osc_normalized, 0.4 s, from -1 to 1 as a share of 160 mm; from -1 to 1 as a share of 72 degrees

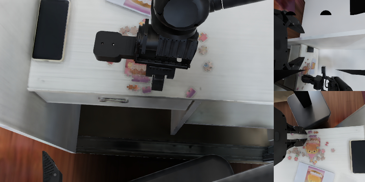R 352 -82 32, 0 -1 -100, 91 -40 0, 19. L 267 234 157, 95 -15 -26, -16 -99 -2, 108. Camera 149 33 797, 24 -7 -97, -30 -95 0

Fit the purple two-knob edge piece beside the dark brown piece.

[0.018, 0.038, -0.014, 0.000, 0.000, 0.000, 0.92, 0.000, 0.000, 0.000, 0.000, 0.000, 0.000, -1.00]
